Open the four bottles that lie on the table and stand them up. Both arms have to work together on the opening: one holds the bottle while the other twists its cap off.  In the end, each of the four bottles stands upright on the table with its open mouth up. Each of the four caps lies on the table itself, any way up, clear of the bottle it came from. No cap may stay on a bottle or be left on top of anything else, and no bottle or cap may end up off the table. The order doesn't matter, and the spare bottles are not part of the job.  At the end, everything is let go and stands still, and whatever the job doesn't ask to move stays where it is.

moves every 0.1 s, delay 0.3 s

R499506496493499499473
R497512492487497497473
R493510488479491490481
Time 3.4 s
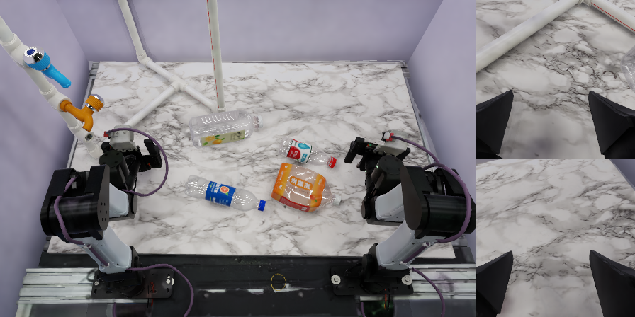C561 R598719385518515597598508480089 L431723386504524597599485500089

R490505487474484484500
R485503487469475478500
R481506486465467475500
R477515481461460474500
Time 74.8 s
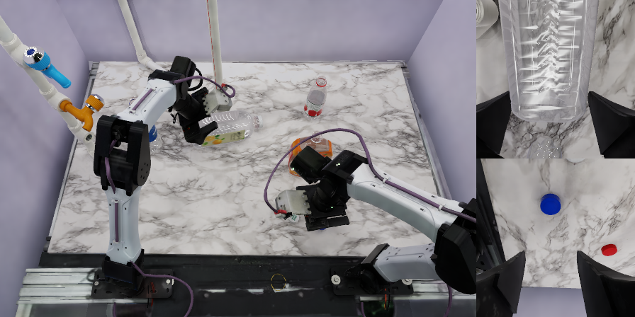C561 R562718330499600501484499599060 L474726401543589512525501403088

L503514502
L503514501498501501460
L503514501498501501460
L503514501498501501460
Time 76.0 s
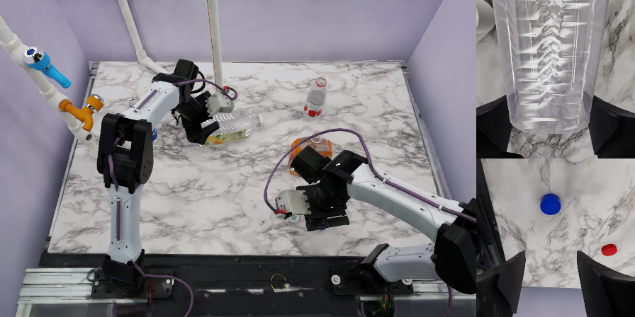C561 R562718330499600501484499599060 L475729402544589512525501403077

L484465439503542502490
L484468431503543499490
L486473434504541496490
L490482448504533494490
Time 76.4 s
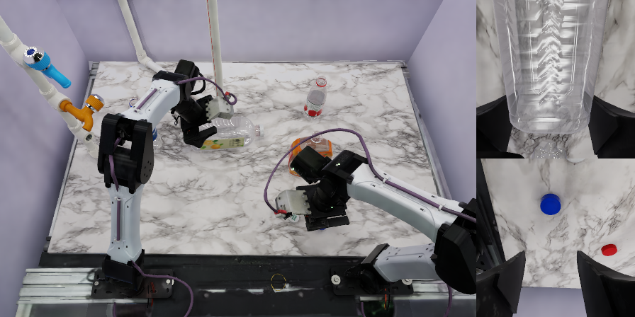C561 R562718330499600501484499599060 L473727396541591503508499400077

L493492457502526493490
L497502472502516494490
L500509482502509494490
L502510490502504494490
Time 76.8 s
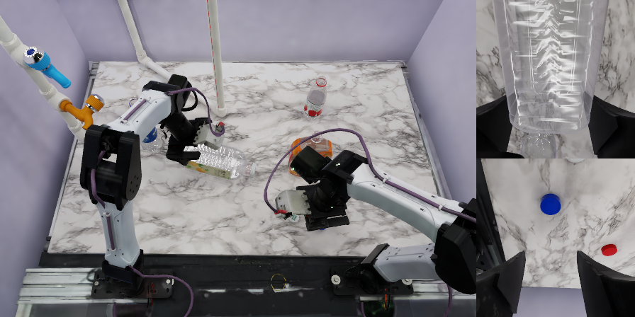C561 R562718330499600501484499599060 L468724378538592489473500404077

L501509495502502495490
L499508494500501497490
L498509492
L498509492498501498490
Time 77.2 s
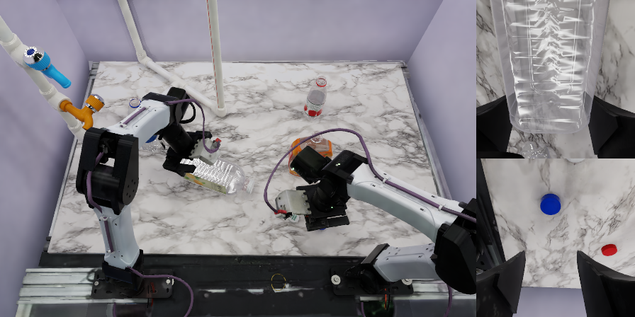C561 R562718330499600501484499599060 L468729373539591485463501407077

L498509492498501498490
L498509492498501498490
L498509492498501498490
L498508492497501498490
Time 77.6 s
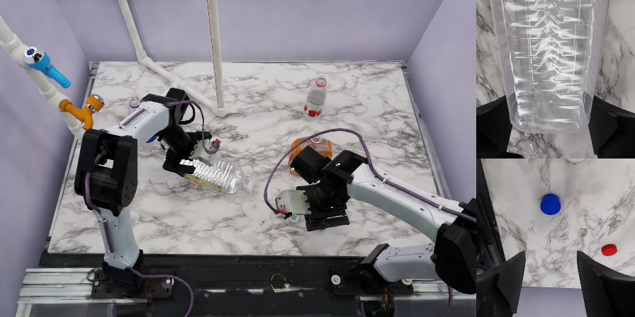C561 R562718330499600501484499599060 L468729372540591486463502407077

L498509492497501498490
L498509492497501498490
L499509492497501498490
L498509492497501498490
L498509492497501498490
L498509492497501498490
L498509492497501498490
L499509492497501498490
L498508490497501498514
L497508489496502499513
L492500486494502499512
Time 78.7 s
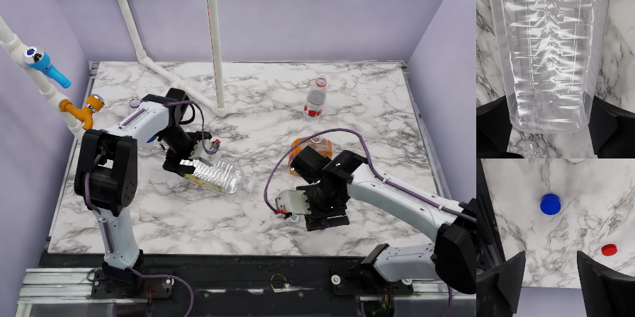C561 R562718330499600501484499599060 L468729372540591486463502407077

L488486486493503499500
L478463490494500501500
L469445496495498503500
L477439500499494513500
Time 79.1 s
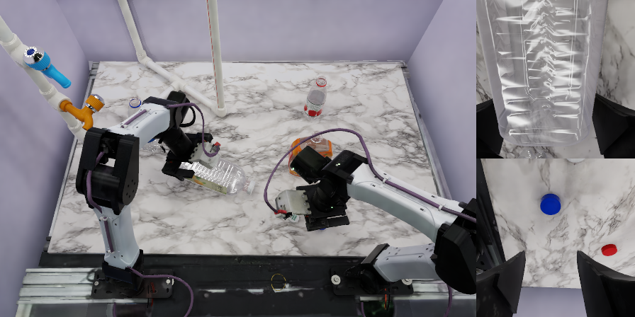C561 R562718330499600501484499599060 L468731371539591484462500408089

L488442496501493524500
L522456483508493534500
L551466475516493539500
L557479468516498530500
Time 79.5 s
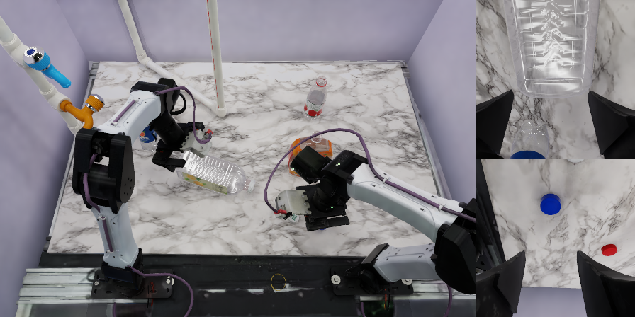C561 R562718330499600501484499599060 L462719375532594485465497406089

L548484472516500519500
L518485490512497509500
L497486502509493504500
L490487505506494502500
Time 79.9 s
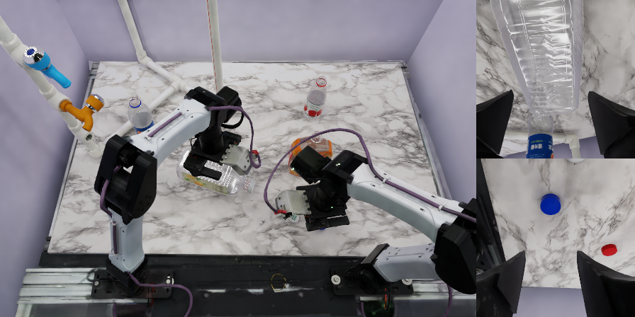C561 R562718330499600501484499599060 L482716365503600492458494410089

L492487504505495500500
L493488503504497500500
L493488502503497499500
L494488501502498499500
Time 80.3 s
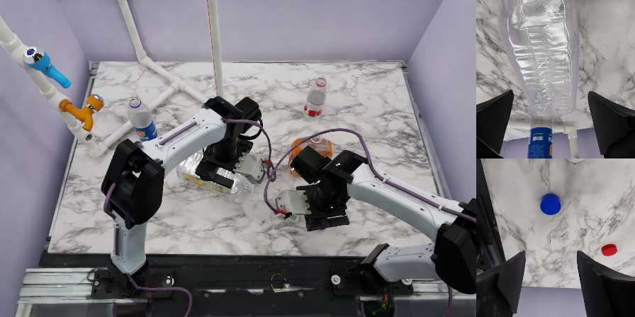C561 R562718330499600501484499599060 L486715363496600499460498409089

L495489501
L496492500
L498496499
L499499498
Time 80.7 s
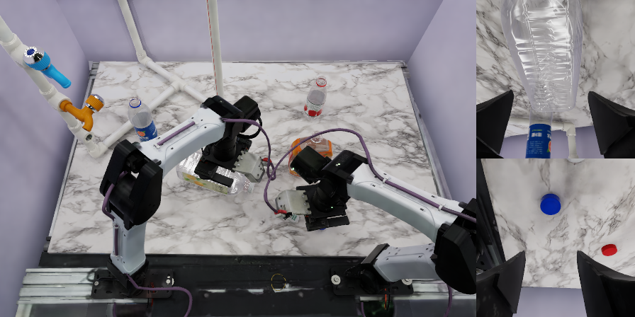C561 R562718330499600501484499599060 L484713364497600502462501408089

L499500498
hold
hold
hold
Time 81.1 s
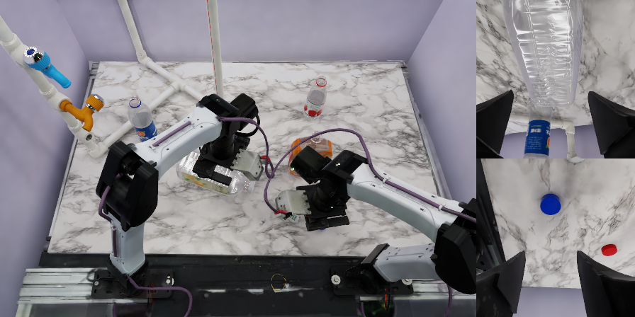C561 R562718330499600501484499599060 L484712364497600502462501407089

hold
hold
hold
hold
